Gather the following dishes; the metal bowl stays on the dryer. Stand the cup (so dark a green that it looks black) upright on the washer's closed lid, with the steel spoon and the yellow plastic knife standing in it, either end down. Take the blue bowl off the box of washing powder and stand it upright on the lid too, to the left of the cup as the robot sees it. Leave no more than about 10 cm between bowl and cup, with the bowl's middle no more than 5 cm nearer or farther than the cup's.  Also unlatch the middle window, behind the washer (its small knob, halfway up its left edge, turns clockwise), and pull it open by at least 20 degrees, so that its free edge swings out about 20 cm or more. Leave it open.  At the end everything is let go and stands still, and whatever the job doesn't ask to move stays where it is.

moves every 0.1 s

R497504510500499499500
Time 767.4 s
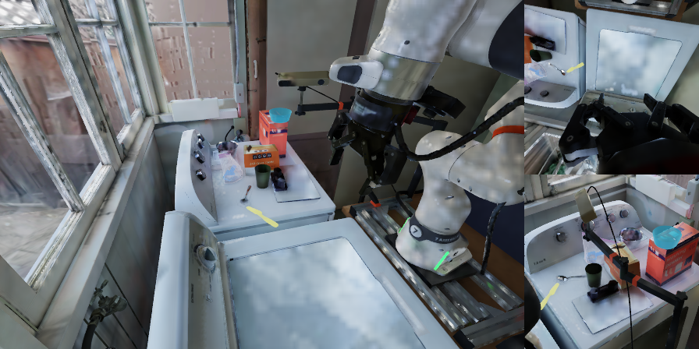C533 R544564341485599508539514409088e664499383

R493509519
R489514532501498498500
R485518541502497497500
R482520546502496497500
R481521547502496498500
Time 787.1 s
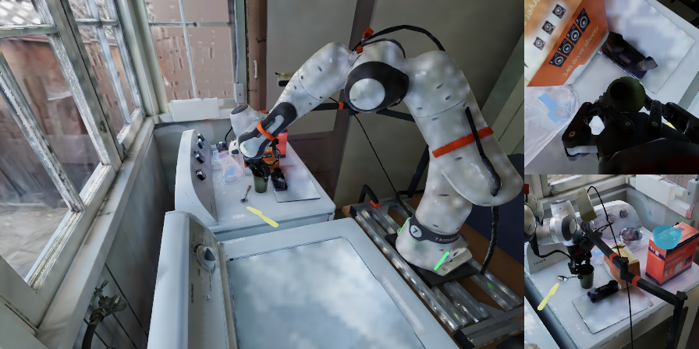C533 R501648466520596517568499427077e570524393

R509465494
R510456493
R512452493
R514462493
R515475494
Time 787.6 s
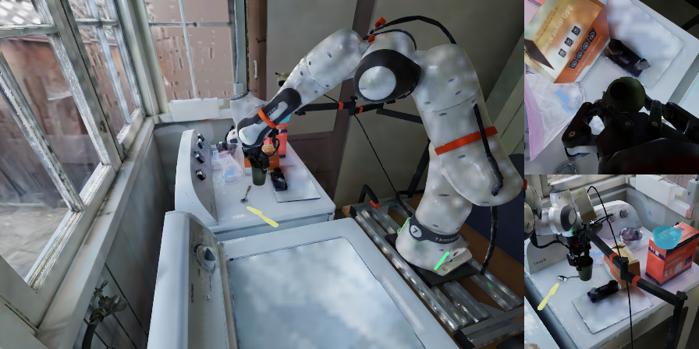C533 R499637466517597516568501426077e574519392

R515486494501499497490
R516493495502499497490
R516494495502499497490
R515494495502499497490
R512493496502499497490
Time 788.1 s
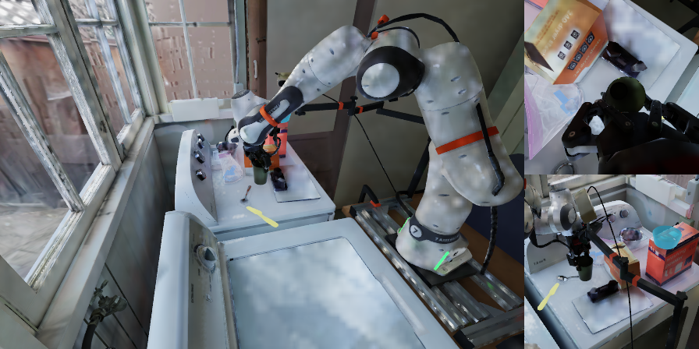C533 R501636465518597517568499427077e575518392

R509492496
R505494497
R503496499
hold
hold
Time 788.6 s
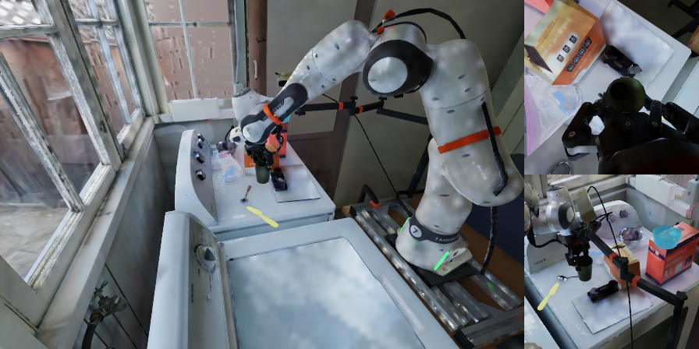C533 R504634464519597518569499428077e577515391

R498502501
R498502501
R498502501
R498502501
R498502501
R498502501
R498502501
R498502501
R498502501
R498502501
R498502501
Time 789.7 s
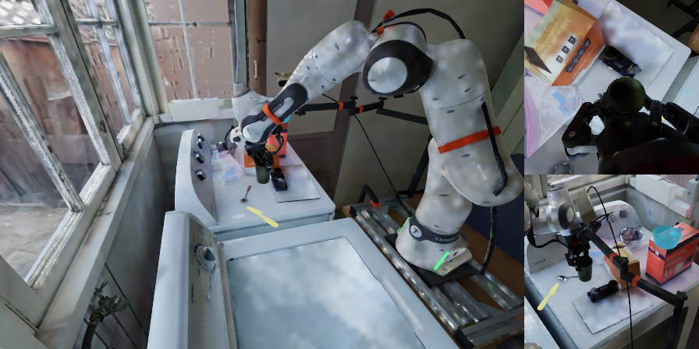C533 R504634464520596518568499427077e577515391

R497501501
R497501502
R497500502
R498500502
R498500502
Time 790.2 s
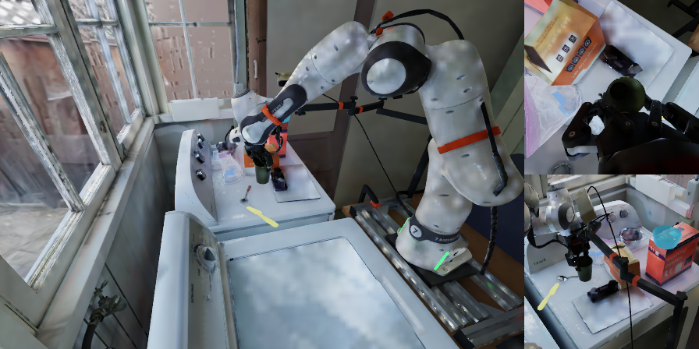C533 R503634464520596518568499427077e576516391

R499500501
hold
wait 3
R504499490
R507499480
R511498466
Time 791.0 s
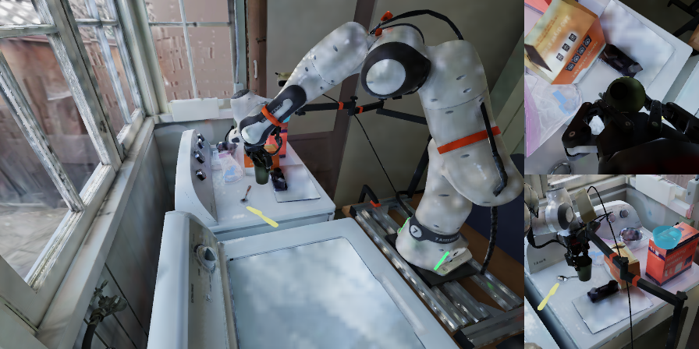C533 R503635463520596518568500427077e576516390

R516497455
R520494447
R523492443
R524490444499499503490
R525491445499499504490
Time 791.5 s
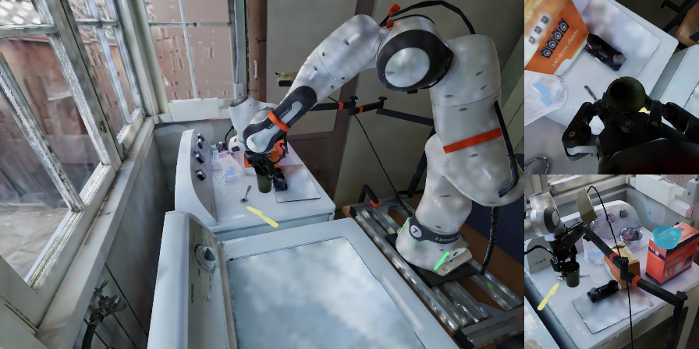C533 R506635447523596519568498426077e580511385

R525492446498499504490
R525493446498499504490
R524493446499499504490
R524493446499499504490
R524493445499499503490
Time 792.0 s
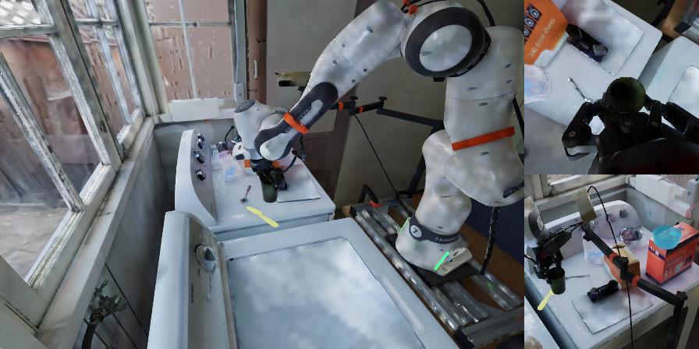C533 R511634430522596519567499426077e588505380

R524493446498499503490
R523494447498499504490
R524494448499499504490
R524494448499499504490
R524494447499499504490
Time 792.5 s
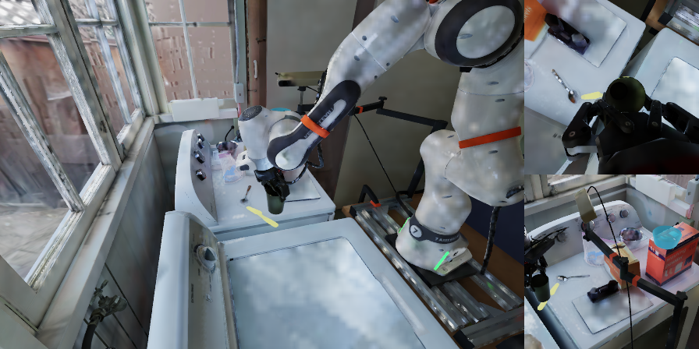C533 R516633413522596519567499426077e595500377

R524493447498499503490
R524493448498499503490
R524494449498499503490
R525494450498499503490
R526494450499499503490
